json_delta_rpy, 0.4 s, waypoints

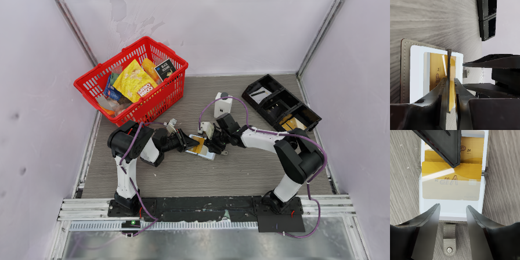R 271 -41 34, 20 63 -75, 96 -29 2, 40. L 296 33 26, 47 -83 -28, -8 -36 93, 8. Camera -171 10 952, 50 2 -86, -1 -100 -3

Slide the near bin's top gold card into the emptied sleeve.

{"right": {"position": {"x": -4.3, "y": -2.7, "z": -3.8}, "rotation": {"roll": -1.0, "pitch": 1.3, "yaw": 0.1}}, "left": {"position": {"x": 6.8, "y": 13.4, "z": 7.1}, "rotation": {"roll": 4.4, "pitch": -0.6, "yaw": -4.5}, "grip": 0.11}}
